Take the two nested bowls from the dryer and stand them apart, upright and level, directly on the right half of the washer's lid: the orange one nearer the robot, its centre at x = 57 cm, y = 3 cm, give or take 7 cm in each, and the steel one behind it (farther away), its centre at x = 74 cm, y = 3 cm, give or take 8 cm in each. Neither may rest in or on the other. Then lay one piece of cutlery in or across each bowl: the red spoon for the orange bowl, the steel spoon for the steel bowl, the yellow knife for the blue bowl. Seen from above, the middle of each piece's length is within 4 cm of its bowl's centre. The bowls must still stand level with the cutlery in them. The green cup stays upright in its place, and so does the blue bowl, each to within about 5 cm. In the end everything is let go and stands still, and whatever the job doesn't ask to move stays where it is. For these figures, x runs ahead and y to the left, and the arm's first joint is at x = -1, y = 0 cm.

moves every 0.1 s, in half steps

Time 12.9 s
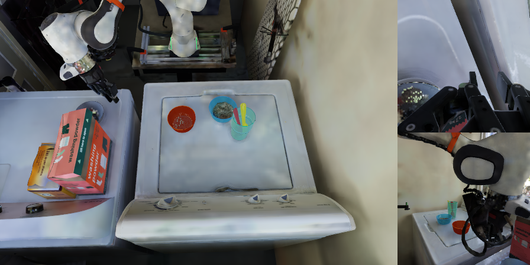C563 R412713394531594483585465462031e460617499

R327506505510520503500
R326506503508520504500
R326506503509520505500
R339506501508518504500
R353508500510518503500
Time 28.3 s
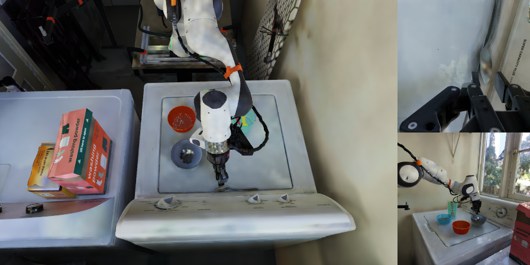C563 R520726314510591460523459412026e494655458

R505538474
R505532474
R504526472
R502522473
R501518479
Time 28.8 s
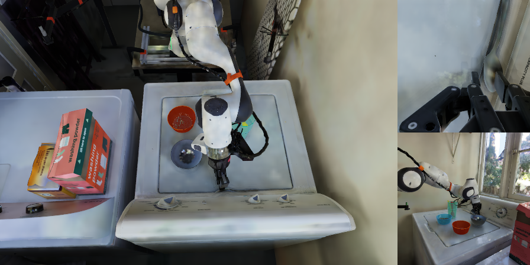C563 R521732312510591460523458412026e495660456

R500518480
R500518480
R500518480
R500522480
R499520483
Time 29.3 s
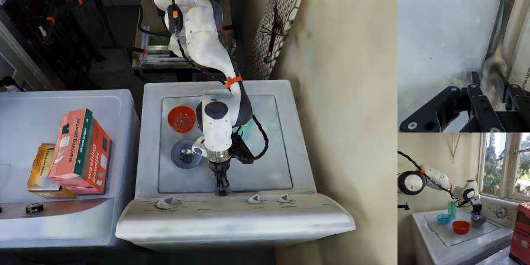C563 R521734310510591459523458412026e495663454

R500514487
R499508488
R498510491
R498510494
R498510494
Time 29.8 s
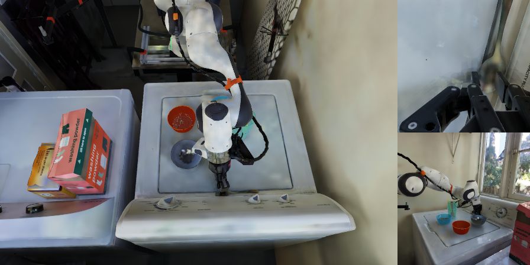C563 R521734309510590458523457413026e495665454

R498510497
R499510498
R500510503
R501510504
R501510504
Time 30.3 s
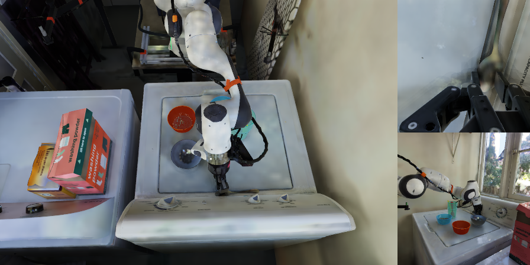C563 R521735308511590458522457413026e494667453

R501510504
R501510504
R501510504
R501510504
R501510504501500502484
R501510504501500502484
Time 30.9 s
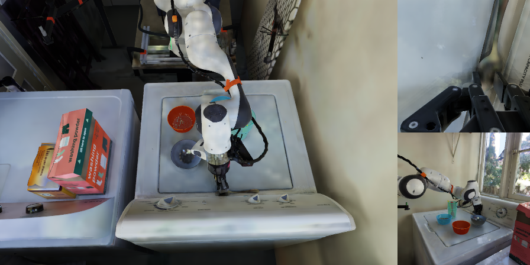C563 R521734308511590458522457413019e494667453

R501510504501500502487
R500512507
R500512507
R500512507
R500512507
R500512507
R500512507
R500512507
R500512507
R500512507
R500512507
R500512507503500500490
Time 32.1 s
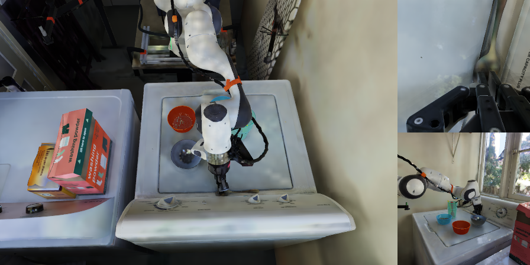C563 R521734308511590458522457413009e494667453

R500512507503500500490
R500512507503500500492
R500514507
R500514507
R500514507
R500514507
R500514507
R500514507
R500514507
R498498514
R499482521
R495464529
R492444539
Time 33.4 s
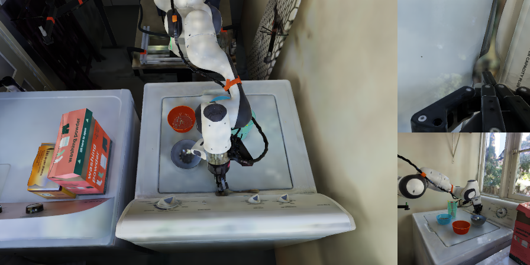C563 R520734308511590459522457412000e494666453

R486418551
R485394559
R483382566
R482380572
R486410564
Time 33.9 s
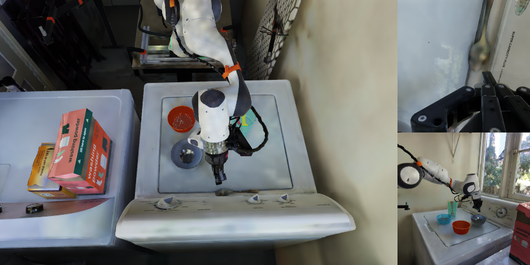C563 R518721313510590458521457412000e493655458

R492440555
R496464544
R498476534
R499476528
R500472523
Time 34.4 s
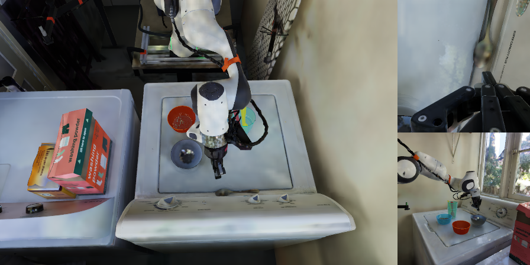C563 R517718316510591460521459411000e492649461

R499470521
R496480518
R494494515
R492508509
R494516502
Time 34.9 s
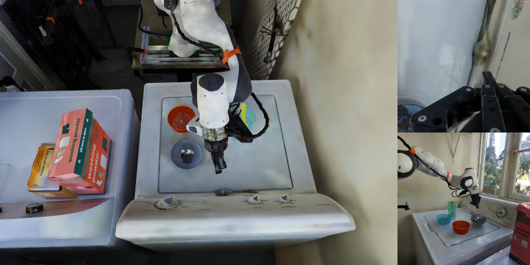C563 R517713319511591459522458412000e492644464

R496514498
R501508494
R502500493
R504498492
R502498493
R502498493
R502498493
R502498493
R502498493
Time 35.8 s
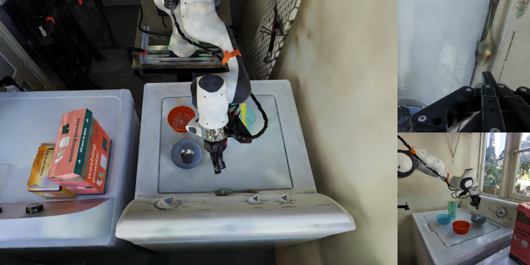C563 R517714320510591459522458412000e492644464

R502500493
R502502496
R502504496
R500504497
R500504497
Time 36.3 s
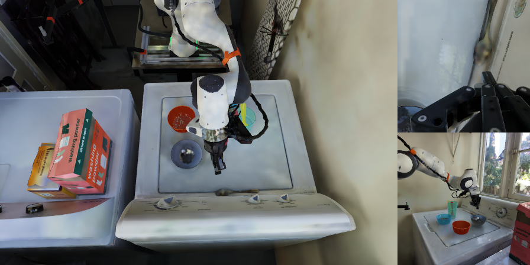C563 R517714319510591459523458412000e492645463

hold
hold
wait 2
R498500504
R498500504
R498500504
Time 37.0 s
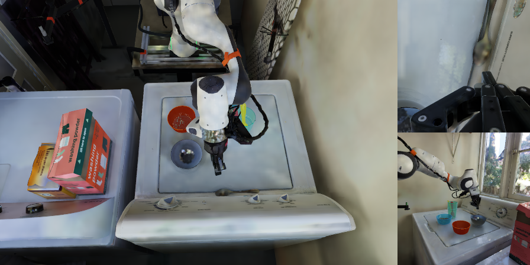C563 R517715318511591459522458412000e493645463

hold
hold
hold
R515510496501504494521
R527520489500508487521
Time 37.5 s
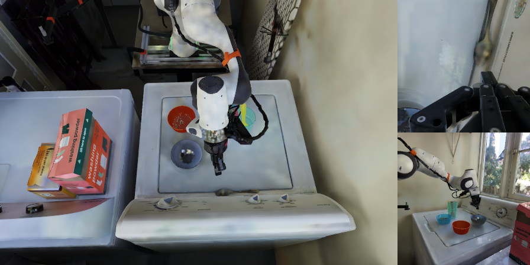C563 R517715319511591459521458412008e493646463

R545538480501512479518
R562552470500518474508
R568558463498520471500
R568556457498520471500
R546538462496516478500
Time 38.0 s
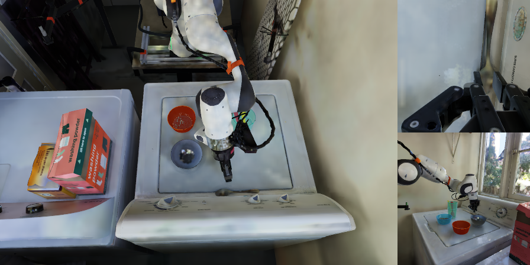C563 R528724317520590461507459409021e494652459

R527520466495510486500
R510504474494508492500
R507496480494506495500
R505494484494504495500
R506496485494504495500
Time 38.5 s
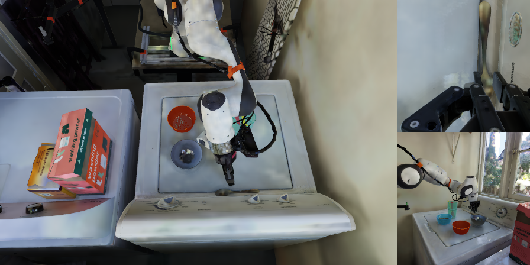C563 R530725314522589459503458409021e494656457

R504500489496502495500
R502504493
R502502496
hold
hold
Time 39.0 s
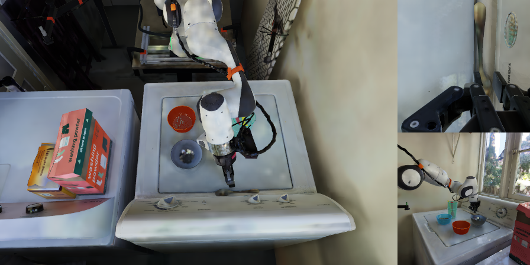C563 R530726313524588458502456410021e494657457

hold
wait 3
R502518493
R506530488
R506534485
R508536484
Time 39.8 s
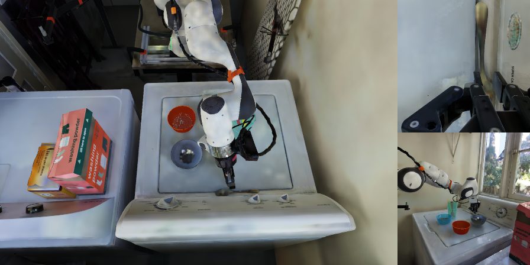C563 R531728312524588458502457410021e494659456

R507532482
R508526484
R506516488
R504514489
R505512491
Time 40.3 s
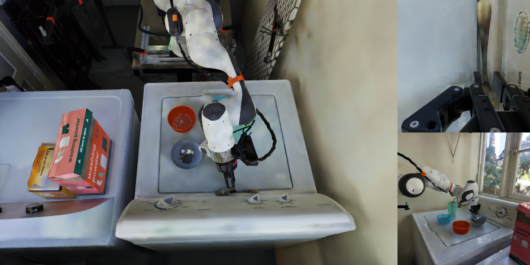C563 R532733310524587458502456410021e495665454

R505514491
R505516491
R505516494
R502510496
R500506500
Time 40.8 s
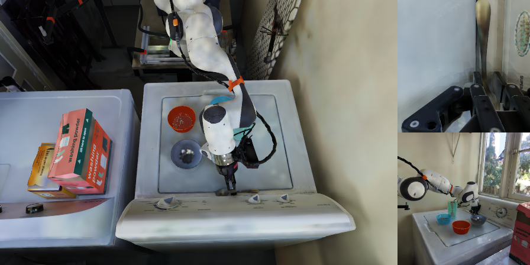C563 R533735308524587457501456410021e495669453

R500504500
R500504500
R500504500
R500504500
R500504500
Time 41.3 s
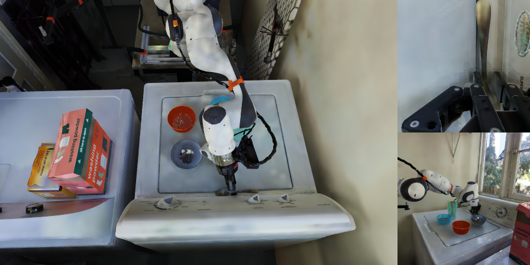C563 R533735308524587458501456410021e495670452

R498504501
R498504501
R498504501
R500504500
R498504501
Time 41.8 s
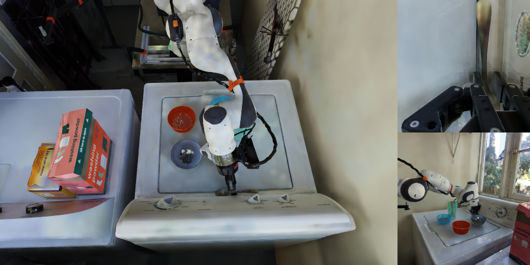C563 R533735308524588458502457410021e495670452

R498504501
R499506498498502504494
R499508498499504506494
R500510497499504508493
R500508497500504510500
R499508498499504508500
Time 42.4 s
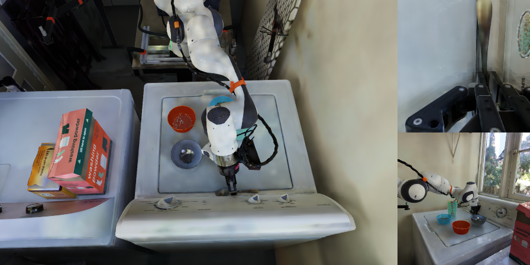C563 R533736307521588457502456410012e496671452

R498504501500502507500
R498504504
R498504504
R498504504502502503488
R498506504503502500488
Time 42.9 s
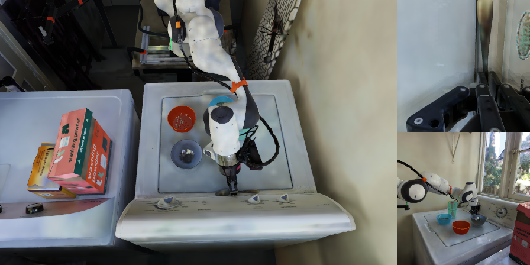C563 R533736307518588456502455411010e497672452

R498506504503500500490
R498506504503500500492
R498506504503500500492
R498506504503500500492
R498506504
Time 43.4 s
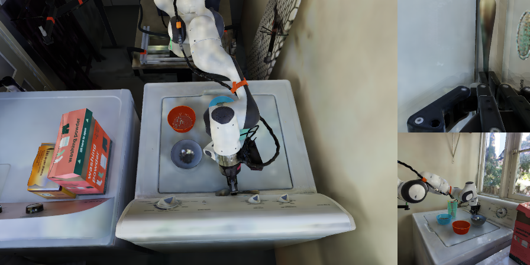C563 R533736307518588457502455411009e497672452

R498506504
R498506504
R498506504
R498506504
R498506504
R498506504
R498506504
R498506504
R498506504
R498506504
R498506504
R498506504
R496490511
R492474519
R486454528
R482436539
R477408548
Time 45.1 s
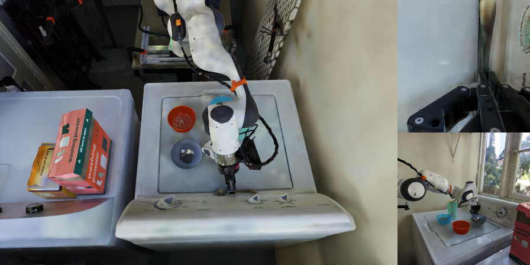C563 R531736308517589458502457410009e497670453

R474384555
R474372561
R470372566
R481404557
R489434549498494497492
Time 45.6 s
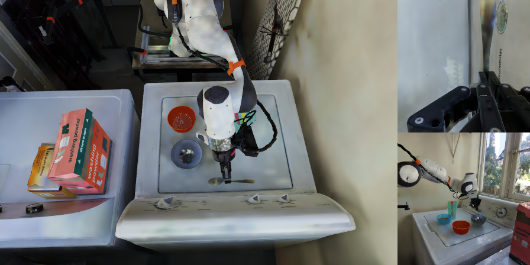C563 R526720313516589457500457410009e495654458

R499460538499494498492
R504474528498494497492
R506474521496494498492
R508470517495494496492
R509470515495494496492
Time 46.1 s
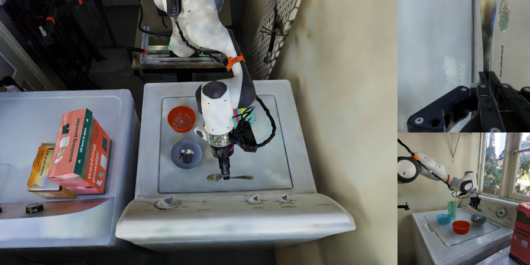C563 R524717316516589458501457410009e494649461

R508480517
R504496515
R500510510
R498514504
R498512497
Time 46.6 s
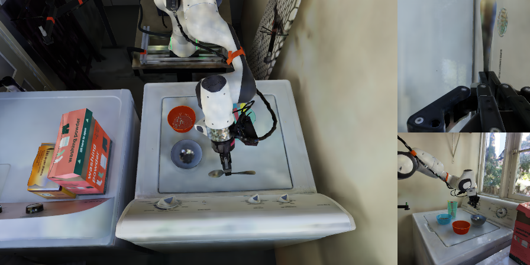C563 R526714319518589457502456410008e494645463

R498506494
R500500493
R500498493
R500498493
R500498493
R500498493
R502498493
R502498493
R502500493
